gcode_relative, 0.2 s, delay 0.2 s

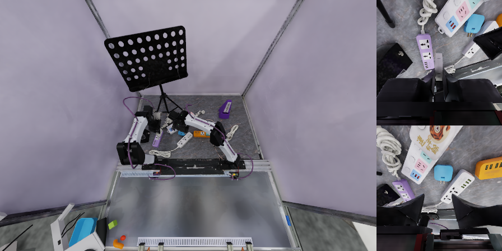R 262 111 101, 27 7 -96, -29 -95 -15, 79. L 234 278 141, 17 -23 -96, -22 -96 19, 16. Camera -151 35 941, 48 0 -88, 0 -100 -1

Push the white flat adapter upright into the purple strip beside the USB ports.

T1 G91 G1 X2.7 Y5.4 Z-5.2 A-0.5 B-0.7 C0.3 S78.7
T2 G91 G1 X-3.1 Y-1.0 Z-9.1 A0.7 B0.5 C-0.4 S0.8
